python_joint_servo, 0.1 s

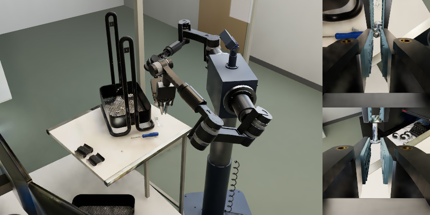R joints -3 39 -100 139 51 -64, 364 12 159, -6 86 -50, 100 5 -2, 11. L joints -28 71 -76 58 -90 -155, 363 43 193, 2 -29 -96, -100 -7 1, 8. Camera 539 1559 1251, -9 -82 -56, -99 10 0
right.servo_j([-0.060, 0.673, -1.752, 2.426, 0.885, -1.112])
right.gripper.move(0.011)
left.servo_j([-0.495, 1.233, -1.332, 1.016, -1.567, -2.708])
left.gripper.move(0.008)

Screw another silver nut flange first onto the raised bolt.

right.servo_j([-0.060, 0.671, -1.753, 2.426, 0.886, -1.111])
right.gripper.move(0.000)
left.servo_j([-0.491, 1.231, -1.339, 1.020, -1.558, -2.711])
left.gripper.move(0.000)
